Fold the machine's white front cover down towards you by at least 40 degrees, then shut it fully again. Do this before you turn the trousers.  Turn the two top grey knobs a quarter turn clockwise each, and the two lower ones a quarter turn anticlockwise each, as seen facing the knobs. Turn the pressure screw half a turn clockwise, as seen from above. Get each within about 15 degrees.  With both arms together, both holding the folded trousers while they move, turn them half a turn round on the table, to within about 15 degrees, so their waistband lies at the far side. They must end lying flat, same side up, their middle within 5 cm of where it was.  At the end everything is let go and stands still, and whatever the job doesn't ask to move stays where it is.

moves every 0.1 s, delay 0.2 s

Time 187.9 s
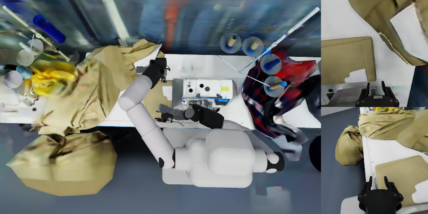C581 R493830285426567506521515597039e616802254 L508838348519598502507497600039e468728288

done
